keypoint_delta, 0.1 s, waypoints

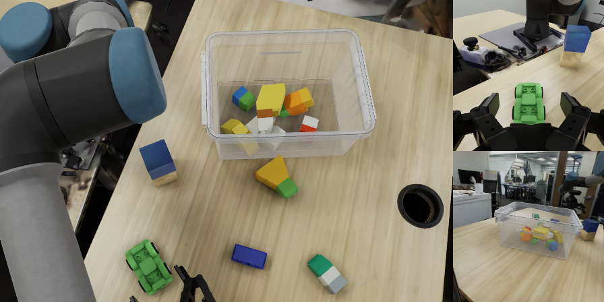R -118 712 50, -51 46 72, 82 0 58, 80. Camera 800, 0 92 39, 100 0 0

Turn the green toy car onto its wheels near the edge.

R500493499497502497504501502
